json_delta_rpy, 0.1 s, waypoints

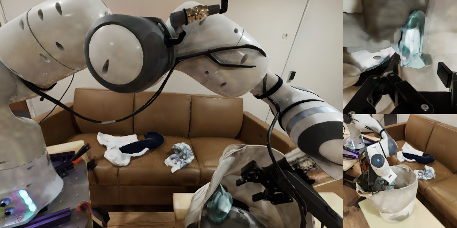R 570 -332 340, -20 49 -85, -45 72 52, 64. Camera 156 -459 722, 53 77 -36, 83 -55 7

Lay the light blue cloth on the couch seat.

{"arm": {"position": {"x": -4.8, "y": 13.2, "z": -21.0}, "rotation": {"roll": -0.1, "pitch": 0.2, "yaw": -0.2}, "grip": 0.73}}
